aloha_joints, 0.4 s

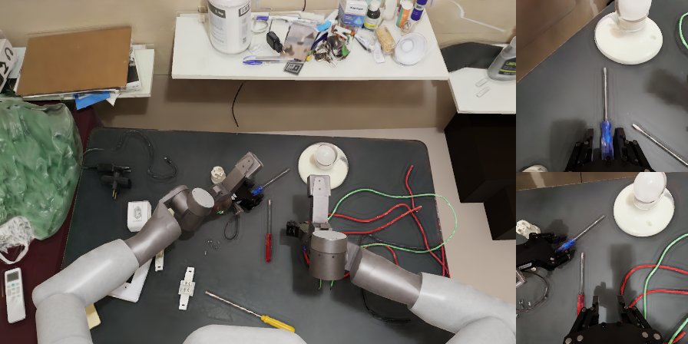R joints 46 51 -69 -122 116 17 -73, 409 -130 101, 51 12 -85, -4 -99 -17, 26. L joints -52 25 78 -75 -53 33 -4, 535 -24 14, 42 -56 -71, -80 -60 0, 35. Camera 48 -16 1198, 42 -1 -91, -2 -100 0
[-0.902, 0.431, 1.354, -1.304, -0.931, 0.567, -0.075, 0.50, 0.797, 0.891, -1.211, -2.133, 2.028, 0.291, -1.266, 0.37]

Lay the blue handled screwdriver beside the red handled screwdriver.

[-0.901, 0.431, 1.354, -1.304, -0.932, 0.565, -0.075, 0.00, 0.797, 0.891, -1.211, -2.133, 2.028, 0.291, -1.266, 0.38]
